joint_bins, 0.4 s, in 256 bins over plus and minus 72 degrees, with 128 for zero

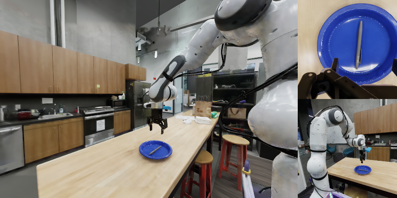R joints -45 10 28 -128 -9 139 -102, 518 -168 127, 1 -3 -100, -100 -1 -1, 88. Camera 151 391 393, 61 -79 -6, -79 -62 2

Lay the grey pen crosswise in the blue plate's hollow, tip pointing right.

127 128 129 128 128 128 128 254
